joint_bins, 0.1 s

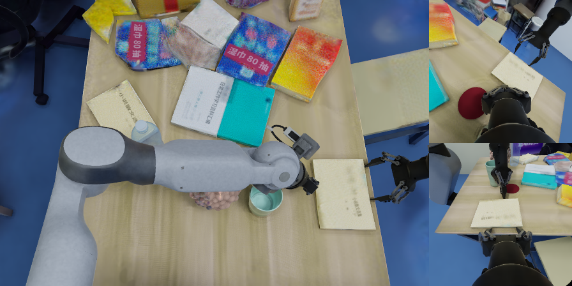R joints -8 19 -45 62 30 24 -81, 401 -430 8, -2 60 -80, 100 4 0, 90. L joints -17 -89 76 -81 -122 33 -31, 401 -278 16, 10 -49 -86, -76 -60 26, 0. Camera 141 -11 986, 36 0 -93, -1 -100 0

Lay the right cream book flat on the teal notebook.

129 128 128 129 129 128 127 255 127 128 128 127 127 128 128 0
